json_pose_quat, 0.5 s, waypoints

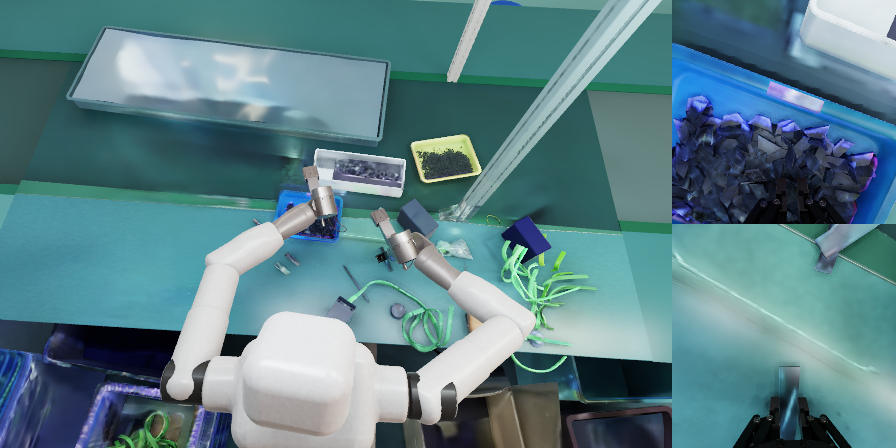R 417 -207 11, 18 9 -98, 43 -90 0, 16. L 549 36 20, 26 9 -96, 31 -95 -1, 9. Camera 23 -46 1250, 38 1 -93, 6 -100 1
{"right": {"position": [0.417, -0.207, 0.011], "rotation": [0.023, -0.971, -0.218, -0.100], "gripper": 0.016}, "left": {"position": [0.549, 0.036, 0.020], "rotation": [0.024, -0.978, -0.156, -0.135], "gripper": 0.009}}

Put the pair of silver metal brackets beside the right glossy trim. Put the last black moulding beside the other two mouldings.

{"right": {"position": [0.417, -0.208, 0.052], "rotation": [0.023, -0.970, -0.218, -0.100], "gripper": 0.009}, "left": {"position": [0.549, 0.035, 0.061], "rotation": [0.024, -0.978, -0.155, -0.136], "gripper": 0.003}}
